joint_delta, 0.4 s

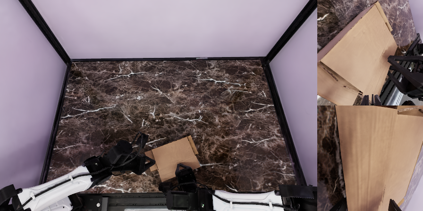R joints 91 108 61 -26 41 -29, 128 -32 57, 67 19 -72, 68 24 69, 50. L joints -52 76 31 3 23 -44, 157 90 105, 11 -78 -61, -36 -61 71, 2. Camera 40 58 908, 42 0 -91, -1 -100 -1

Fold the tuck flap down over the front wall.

R495509499534496483501 L497543568373498234501
